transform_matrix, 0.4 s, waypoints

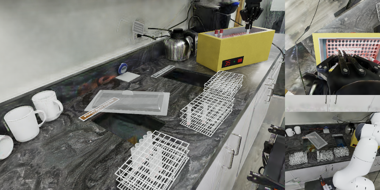R 518 -447 187, -2 1 -100, 37 93 0, 12. Camera 105 671 414, 66 -57 -49, -68 -73 -7
matrix: -0.927 0.373 -0.023 0.518 0.373 0.928 0.012 -0.447 0.026 0.002 -1.000 0.187; gripper: 0.012

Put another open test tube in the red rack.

matrix: -0.929 0.370 -0.003 0.518 0.370 0.929 -0.002 -0.447 0.002 -0.003 -1.000 0.169; gripper: 0.000
